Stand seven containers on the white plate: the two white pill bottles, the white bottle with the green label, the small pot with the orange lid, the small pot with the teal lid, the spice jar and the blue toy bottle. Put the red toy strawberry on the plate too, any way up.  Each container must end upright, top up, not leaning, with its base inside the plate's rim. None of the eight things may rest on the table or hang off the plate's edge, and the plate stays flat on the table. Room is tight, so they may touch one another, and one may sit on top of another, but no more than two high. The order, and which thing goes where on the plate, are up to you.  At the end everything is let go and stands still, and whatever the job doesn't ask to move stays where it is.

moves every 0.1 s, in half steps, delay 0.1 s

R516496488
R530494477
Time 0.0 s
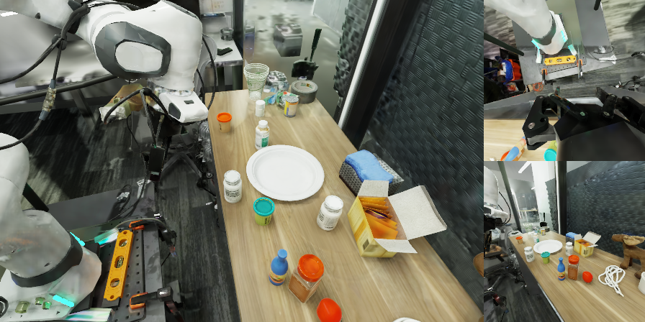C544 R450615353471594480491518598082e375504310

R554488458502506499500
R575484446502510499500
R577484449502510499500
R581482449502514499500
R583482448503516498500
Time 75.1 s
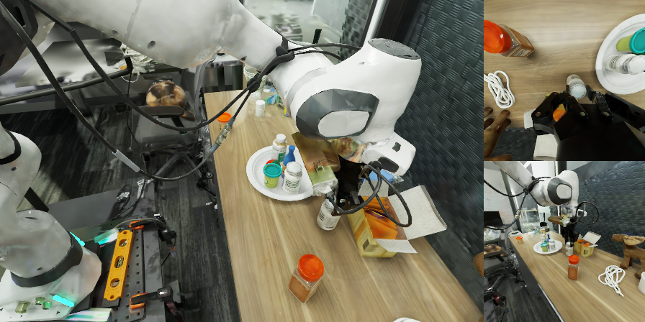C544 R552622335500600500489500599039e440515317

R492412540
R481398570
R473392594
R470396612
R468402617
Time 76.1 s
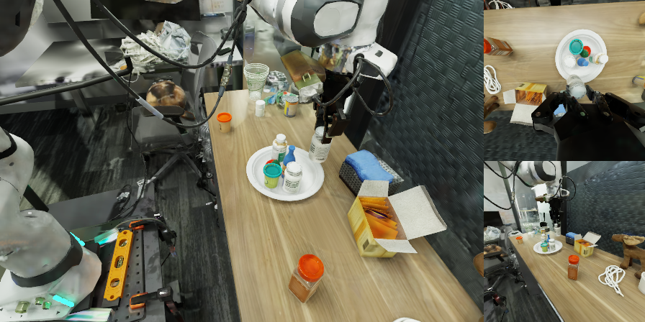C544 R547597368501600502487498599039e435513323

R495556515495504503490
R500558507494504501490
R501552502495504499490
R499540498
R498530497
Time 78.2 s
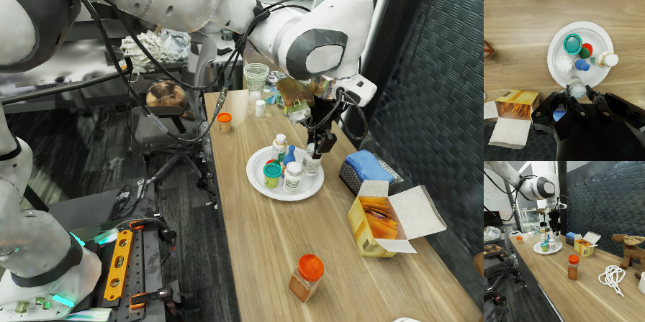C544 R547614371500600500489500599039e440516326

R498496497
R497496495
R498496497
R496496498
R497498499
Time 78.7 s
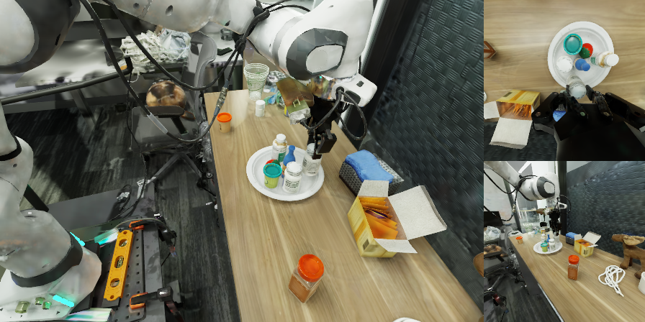C544 R547614371500600500490500599039e440516326

hold
hold
hold
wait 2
R493512500
R485524498
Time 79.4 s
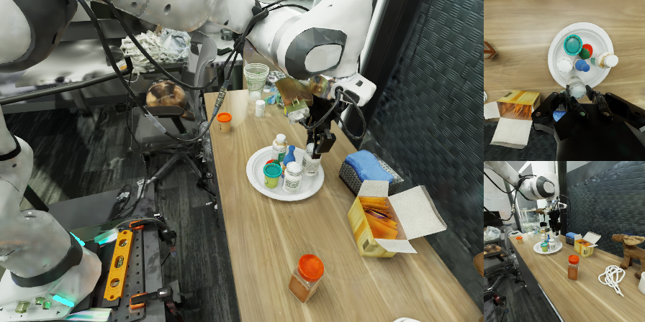C544 R546614371500600500490500599039e439516325

R482530497
R480532498
R485528498
R490526499
R495516499
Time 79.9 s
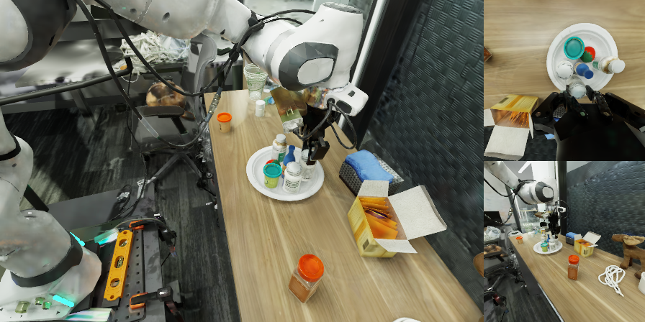C544 R544620371500600500489500599039e439516325

R497508499
hold
hold
hold
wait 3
R500502500500500500518
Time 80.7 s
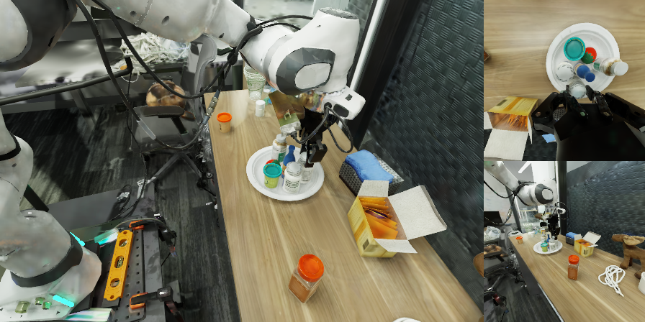C544 R543621371500600500489500599039e439516325

R500504500500500500518
R500504500500500500518
R500504500500500500512
R499486498
R500468496
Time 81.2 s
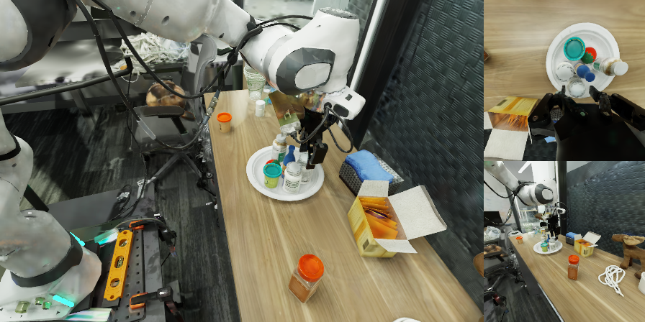C544 R543621371500600500489500599057e438515325

R497438483
R492414472
R487414447
R484424430
R483440422501496506500
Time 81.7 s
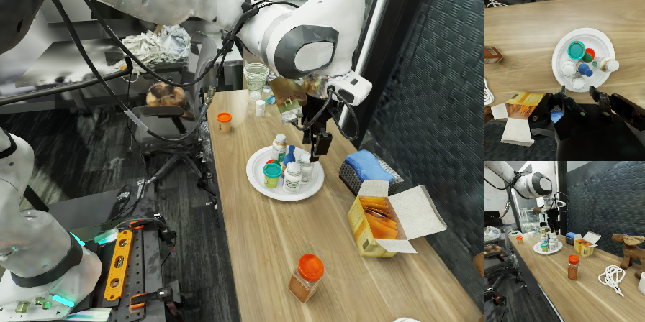C544 R543610366502600500491501600057e434512323

R478466413501496506500
R473486409502496508500
R469498411504496507500
R466504413504496507515
R467506415506496506515
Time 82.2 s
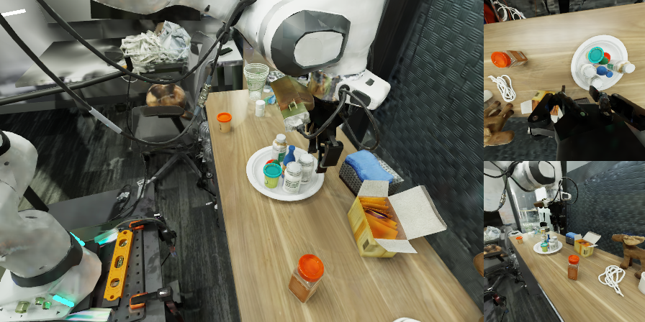C544 R542604348502600497491503600059e428509318

R469508418508496505512
R474508418508496502500
R476508418508496502500
R477508420507496500500
R479508419507496500500
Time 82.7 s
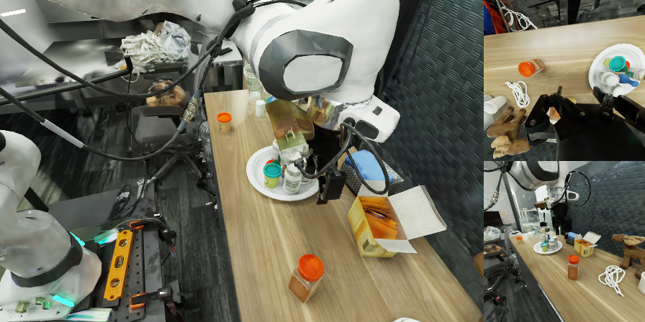C544 R537606330500600496491504600072e423507315

R479508419507496500500
R480508421509496499500
R482508420509496499500
R482508424509496499500
R486506434509496499500
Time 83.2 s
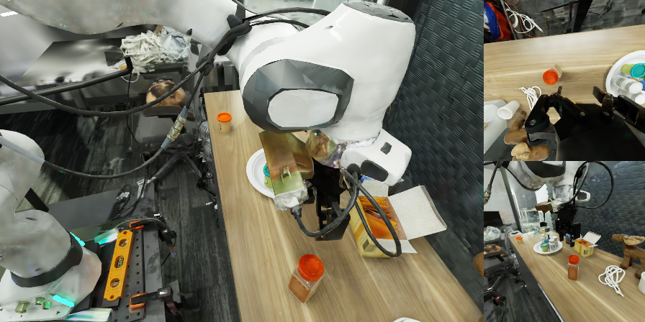C544 R534607312499600496491504600072e419505311

R489504451509496499500
R493504462509496499500
R494502471508496498500
R497502476506496499500
R498500480506496499500
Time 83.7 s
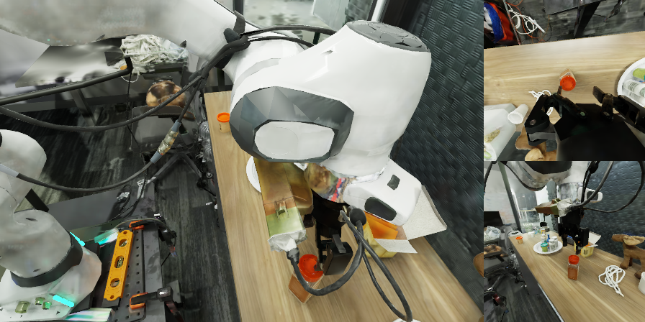C544 R531609301499600497491503600072e418505309

R500500484506496499500
R501500490506496499500
R501500490506496499500
R501500490506496499500
R502500487506496499500
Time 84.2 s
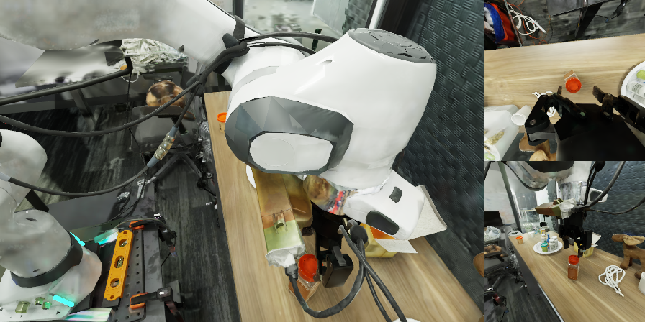C544 R531609297499600497491503600072e418505309

R501500490506496499500
R501498495508496498500
R503498501508496498500
R505498504508496498500
R504498507506498499500
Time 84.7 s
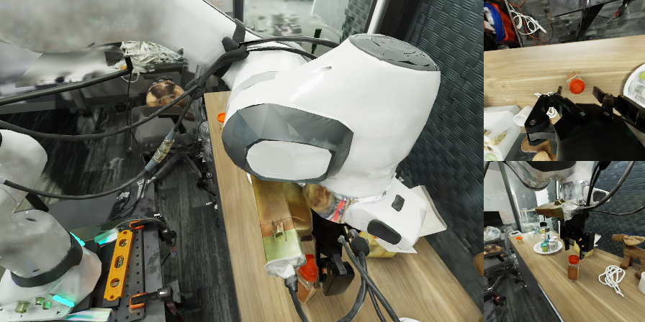C544 R530609295499600497490503599072e417505308

R504498507506498499500
R505498504506498499500
R504498502
hold
hold
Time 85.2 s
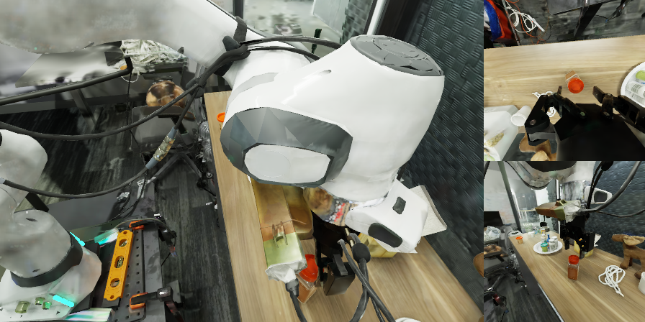C544 R531609296500600500489500599072e417505308

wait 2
R503518501
R504536500
R503546501
R503554501
R503542501
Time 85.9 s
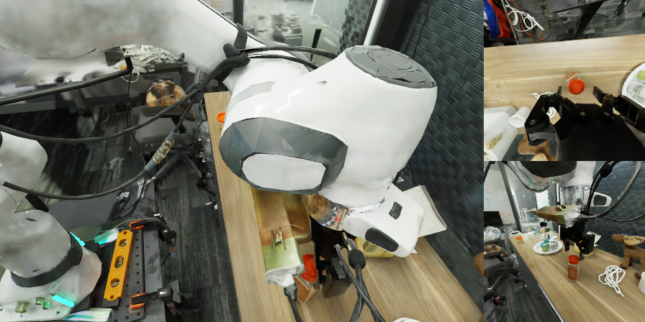C544 R531612296500600500489500599072e418505308

R504528500
R504516500
R504510500
R504510500500500500460
R503512501500500500460
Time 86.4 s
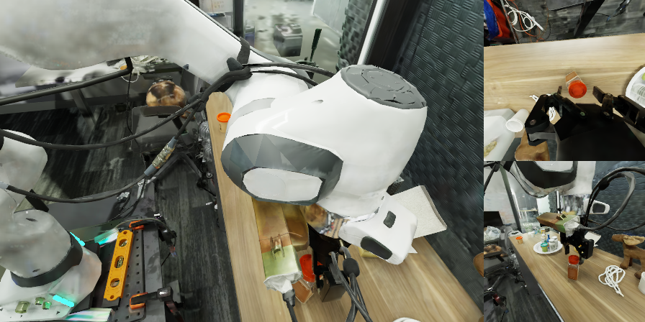C544 R531615296500600500489500599071e420505308

R502512499498500501460
R502510499499500503460
R502506499498500501460
R502504499500500500460
R503486505500500500460
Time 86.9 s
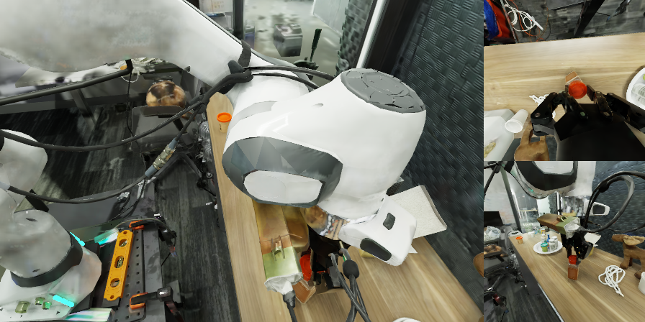C544 R531616296500600500489500599043e420505308

R503468510500500500460
R506444534
R509420558
R508404591
R507398615
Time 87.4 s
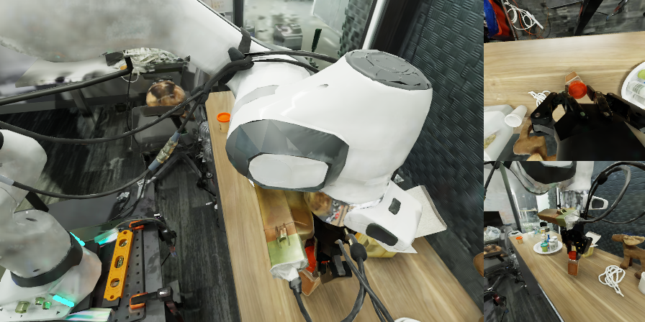C544 R533611300501600500488500599043e419505309

R505410616
R503424606
R504438591499504505490
R502456557499504505490
R504458556498506504490
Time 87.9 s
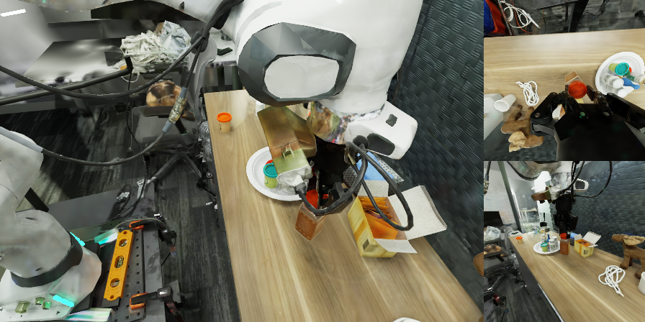C544 R535598320502600501487499599043e417504312

R507458561498506504490
R509452576498506504490
R507462561498504504490
R509460565496504505490
R510460567496506505490
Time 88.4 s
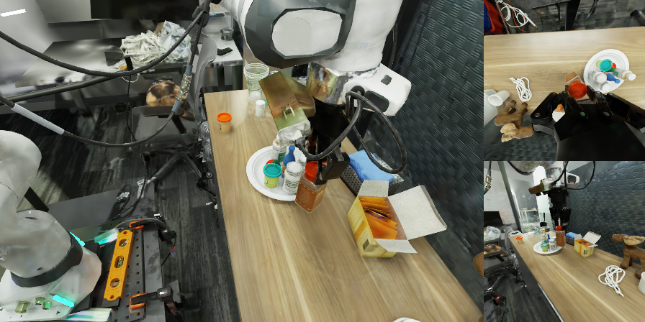C544 R536592333502600501487499599043e417505314

R513454576496506505490
R511464557496506505490
R512462558496504505490
R514460562496504505490
R516454572496504505490
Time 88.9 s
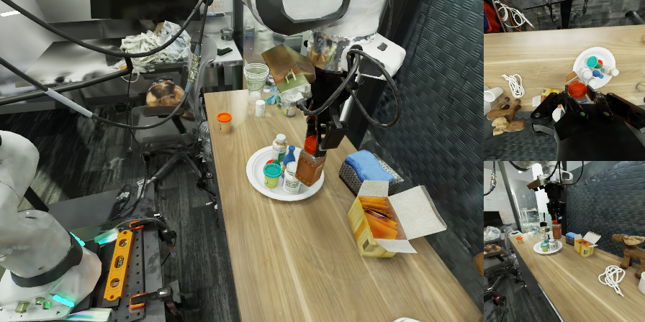C544 R537586345501600502487498599043e420505316

R513462556495506503490
R513462560495506503490
R512460563495506503490
R516454572493506504490
R513462553493504504490
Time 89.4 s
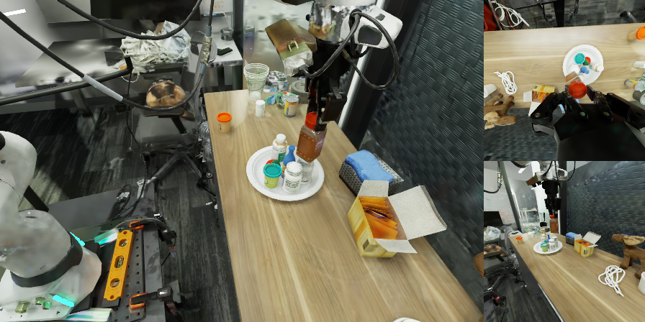C544 R539580358501600503487497599043e423507319

R516464558492504502490
R518466561492506502490
R518464573492506502490
R520484579492506502490
R521506581491506501490
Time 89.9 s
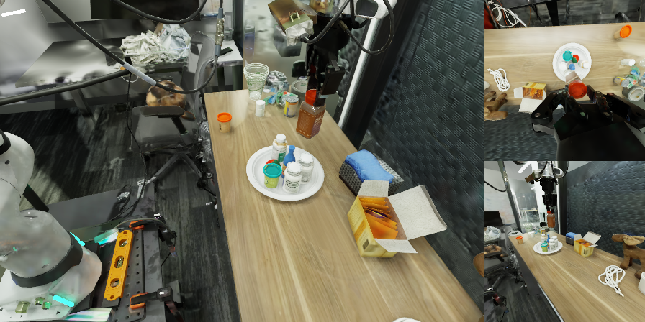C544 R540575372500600504487496599043e429510323

R521522574491506501490
R518546552491506501490
R518564534493506500490
R519576519493506500490
R516584507495504499490
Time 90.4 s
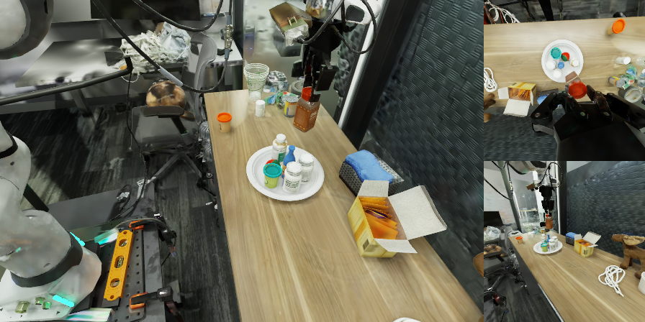C544 R542583385499600503487497599043e436514328

R509586499493504497490
R501578495493504497490
R499562491493504497490
R498548489493504497490
R498536489494504494490
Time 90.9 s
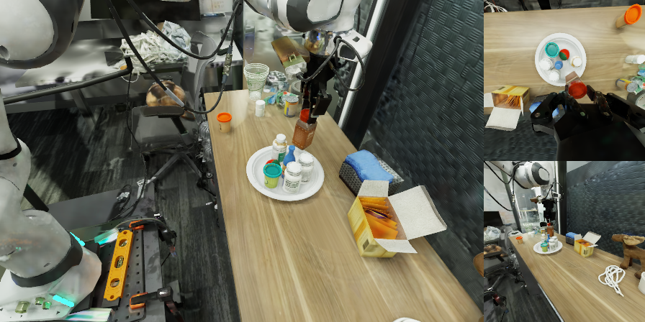C544 R543599387498600503487497599043e439517329

R500530488494504494490
R500524488493506497490
R500518488493506497490
R503512489493504497490
R503512489495504496490
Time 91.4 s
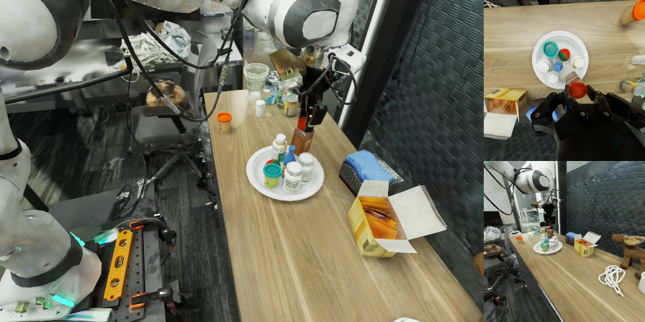C544 R543605387498600502487497599043e440517329

R503512489495504496490
R503514489495504496490
R503512489493504497490
R504508488493504497490
R504502488493504497490
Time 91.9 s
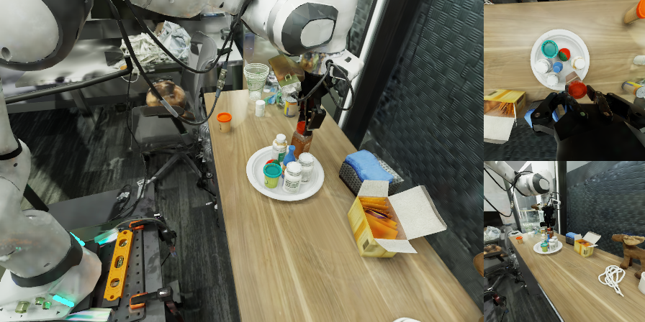C544 R542608387498600503487497599043e440517329

R504498488495504496490
R504496488495504496490
R504496488493504497490
R504496488493504497490
R501496490495504496490
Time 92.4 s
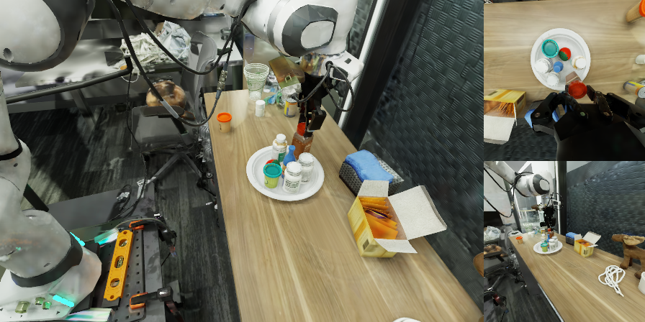C544 R543609387499600502488498599043e440517329

R500496496
R498496497
R496496500
R496496500
R496496500
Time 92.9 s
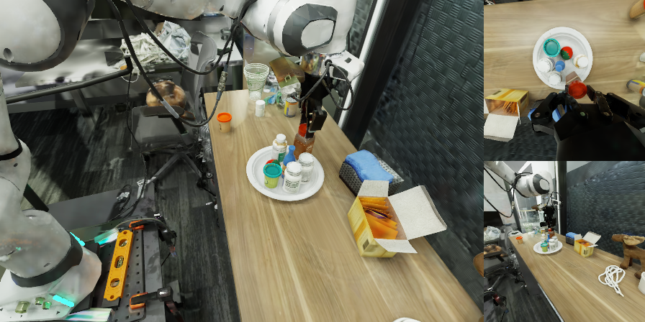C544 R543609386500600500489500599043e440517329

R496496498
hold
hold
hold
hold
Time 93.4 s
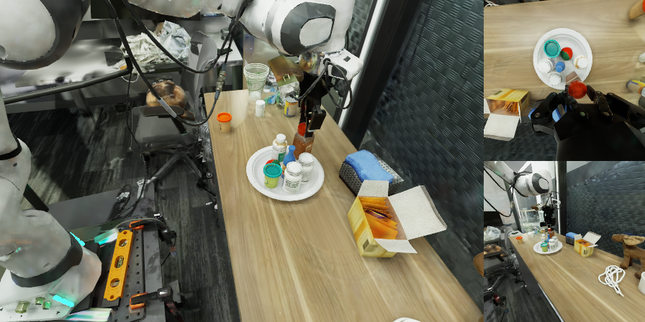C544 R543608386500600500489500599043e439517329

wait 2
R496506498
R490512495
R486518492
R484522489
R484522489
R485522490
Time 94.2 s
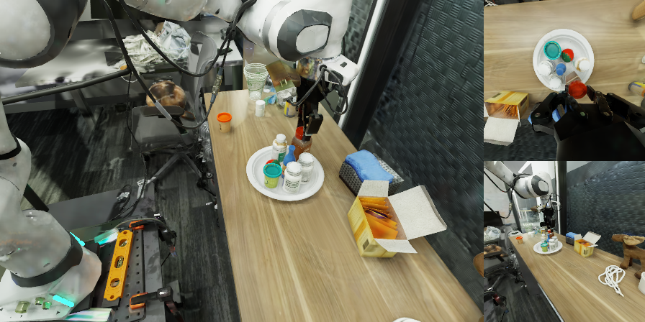C544 R541611385500600500489500599043e439516328

R489520493
R492520495
R495512496
R496506498
hold
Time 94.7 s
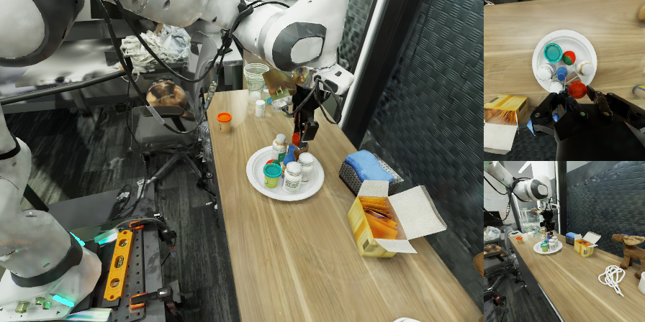C544 R540615384500600500489500599043e438516328

hold
hold
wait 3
R500502500501500502518
R500504500501500502518
R500504500501500502518
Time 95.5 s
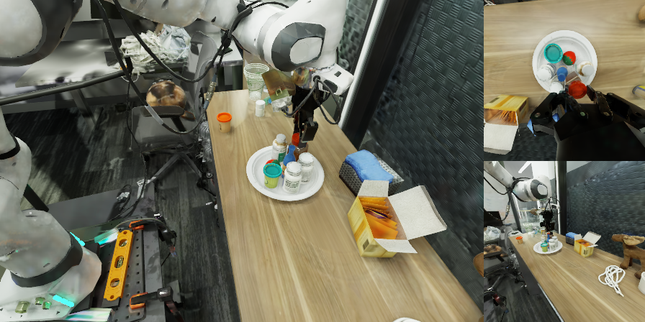C544 R540615383500600500489500599046e438516328

R501504502501500502512
R499484503
R499466503
R487434513
R472410524
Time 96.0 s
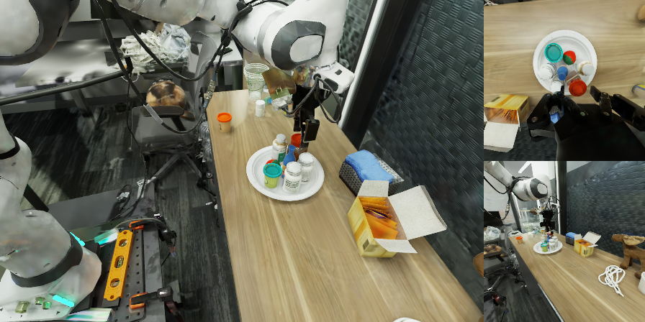C544 R540613383501600500490500599061e437515328

R450430542
R433462555
R420494565499502505500
R432512550500502507500
R432524546499504505500
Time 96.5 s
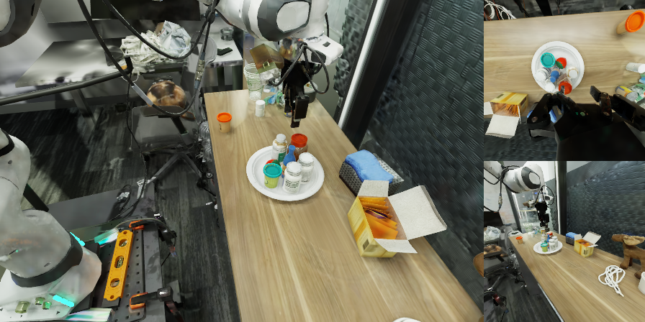C544 R532603391502600500488500599061e431512328

R434528545
R429530552
R441524545
R439524546501502502519
R437524547503504501519
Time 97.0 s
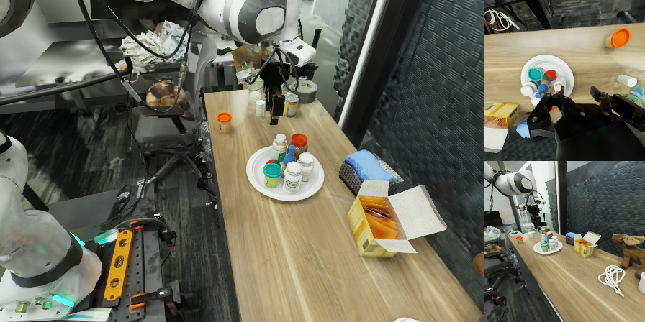C544 R520608400500600499488501599063e428511329

R432528553503504501516
R443522544503504501507
R439522546
R436524548
R430528554
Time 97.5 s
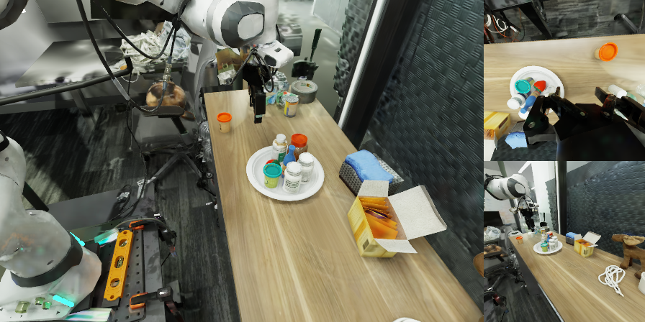C544 R509612408500600500487500599080e425510331

R444522546
R442522547
R442522547
R440524548
R445522545
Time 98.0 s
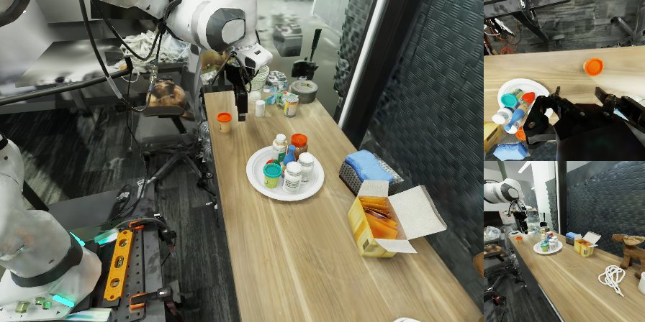C544 R498617417499600500488500599080e423510333

R454520540
R466518532
R474516527
R481514523
R485512521
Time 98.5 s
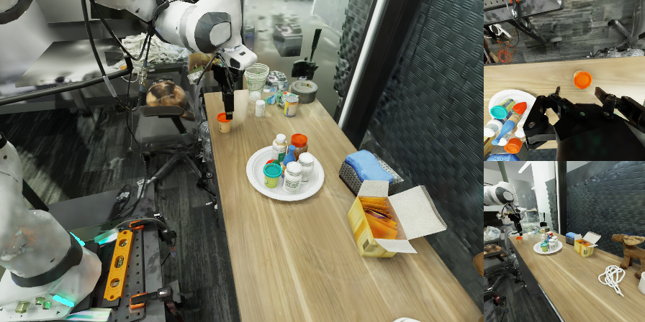C544 R489620423499600501488499599080e422509334

R490512518
R491512517
R493512519
R491514520
R491514520
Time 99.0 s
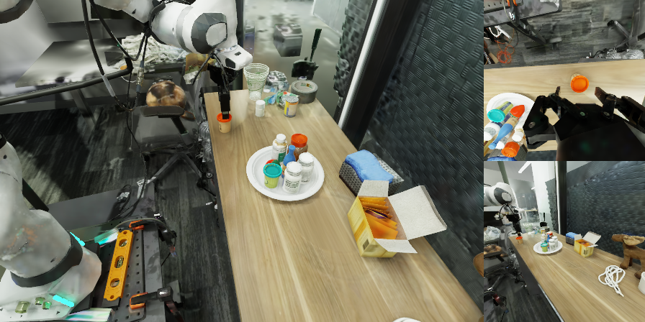C544 R486621425499600501488499599080e421509335

R494514518
R499512514
R503510512
R503510512
R503508512
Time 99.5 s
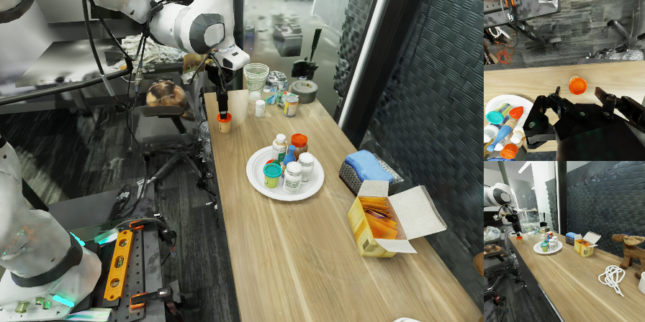C544 R485621426500600501489499599080e421510335

R503506510
R505502509
R508498505
R507496503
R504496500
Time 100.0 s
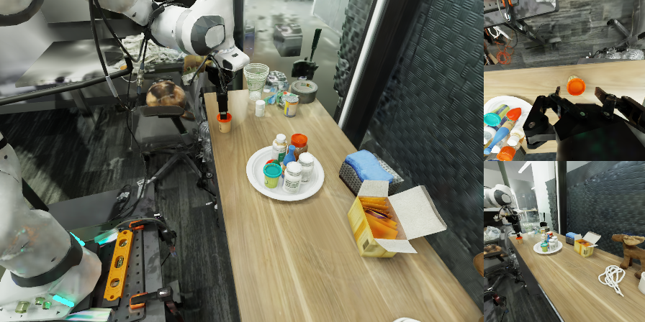C544 R485623428500600501489499599080e422510336

hold
R498500497
R497500495
R497500495
R497500495
R497500495
R498500497
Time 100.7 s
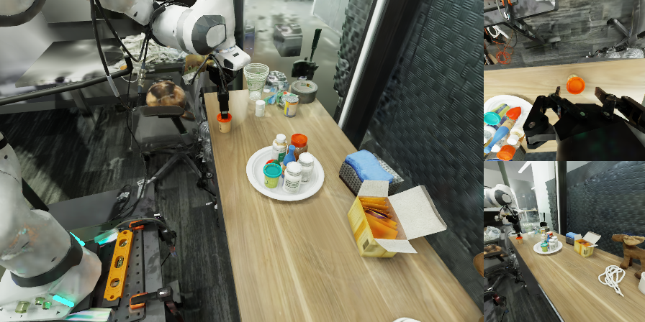C544 R485622428500600501489499599080e422510337

hold
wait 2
R500516500
R501532502
R501542502
R502548503
